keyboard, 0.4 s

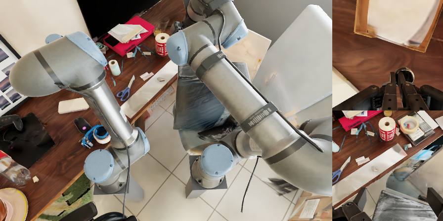R 77 545 654, -12 88 45, 96 -1 26, 88. L -512 923 707, 0 100 0, 49 0 87, 7. Camera 971, -1 87 48, 100 1 0

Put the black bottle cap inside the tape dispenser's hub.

L> d47 r21 s88 x6
